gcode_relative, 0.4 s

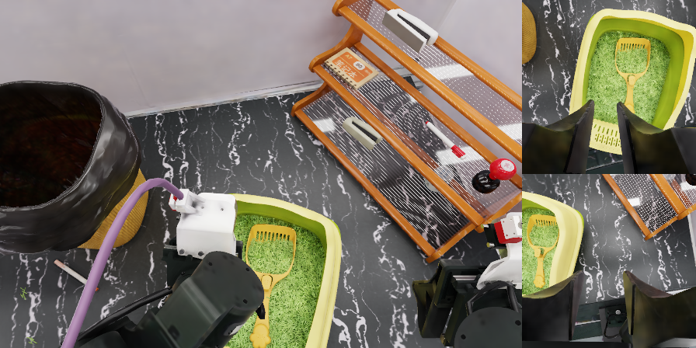R 174 -244 296, 76 -13 -63, -17 -98 0, 50. L 247 41 270, 67 -20 -71, -28 -96 1, 30. Camera 150 -7 743, 44 -7 -89, -17 -98 -1

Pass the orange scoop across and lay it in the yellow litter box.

M2
